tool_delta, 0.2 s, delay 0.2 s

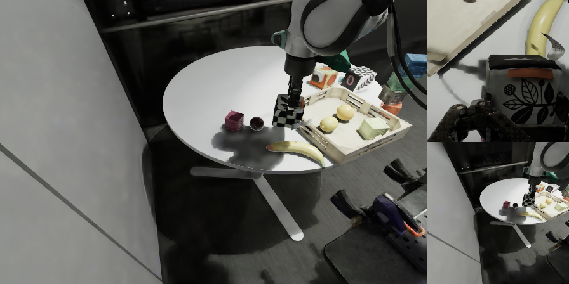R 203 382 519, 1 100 2, -29 2 -96, 69. Camera 527, -5 71 71, 100 7 0

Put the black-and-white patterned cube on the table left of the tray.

R373562533498500460460
